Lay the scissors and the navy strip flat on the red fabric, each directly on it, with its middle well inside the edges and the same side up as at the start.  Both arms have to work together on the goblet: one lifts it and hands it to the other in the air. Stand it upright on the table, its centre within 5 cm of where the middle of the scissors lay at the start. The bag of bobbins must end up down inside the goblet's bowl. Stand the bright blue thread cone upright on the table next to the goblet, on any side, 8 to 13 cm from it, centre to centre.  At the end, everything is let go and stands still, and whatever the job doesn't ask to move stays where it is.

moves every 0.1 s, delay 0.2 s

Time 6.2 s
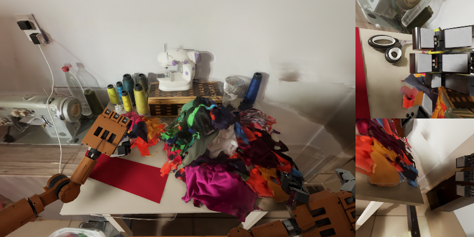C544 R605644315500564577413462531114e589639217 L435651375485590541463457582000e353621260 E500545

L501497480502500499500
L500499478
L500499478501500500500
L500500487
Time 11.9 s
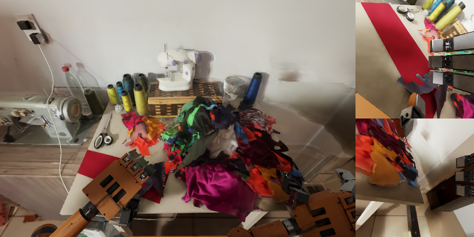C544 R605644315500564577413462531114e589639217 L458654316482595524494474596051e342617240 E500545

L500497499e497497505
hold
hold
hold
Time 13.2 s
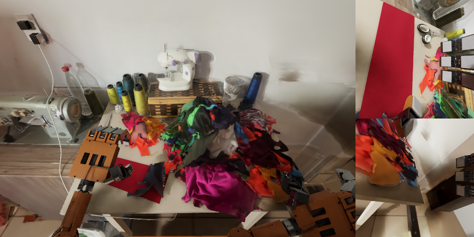C544 R605644315500564577413462531114e589639217 L439649346512598518434494575085e362630234 E500545

L468505530491473492509
L471504527490473496506
L473503524489474499505
L475500522489474501500
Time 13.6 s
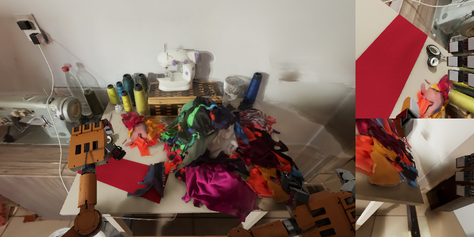C544 R605644315500564577413462531114e589639217 L424653359514599510409509541101e387637235 E500545

L476499520489474503500e572492534
L478498517488475504500e565485541
L478496514486476505500
L489496509493486502500
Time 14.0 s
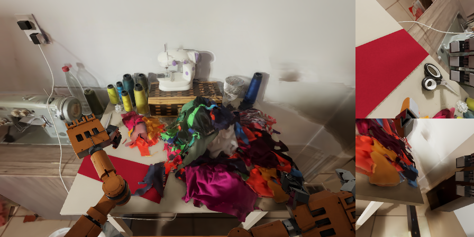C544 R605644315500564577413462531114e589639217 L413653367507600496400507502102e413636247 E500545

L500497503500497500500
hold
hold
hold
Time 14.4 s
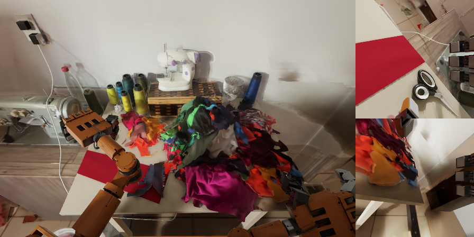C544 R605644315500564577413462531114e589639217 L410651370505599491401504489102e423632257 E500545

hold
L498510504
L495521508
L494523508
L495521507
L497516505e487501507
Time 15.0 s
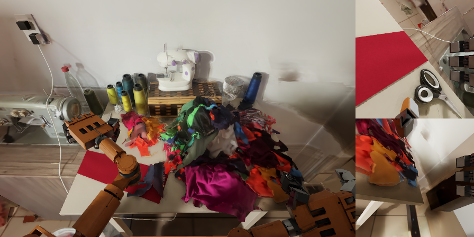C544 R605644315500564577413462531114e589639217 L409659371506599491401505489102e421632258 E500545

L498512502e487501507
L498509502
L499508501
L499505500499501500484
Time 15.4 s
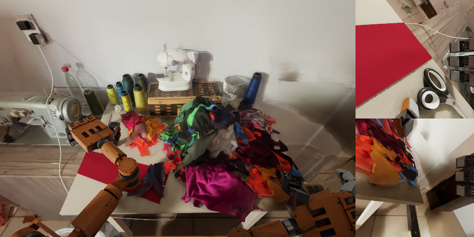C544 R605644315500564577413462531114e589639217 L408665373506599491401505489102e418632260 E500545

L500501501500501500484
L500501500500500500489
L500500500500500500487
L500501500500500500489e492500504
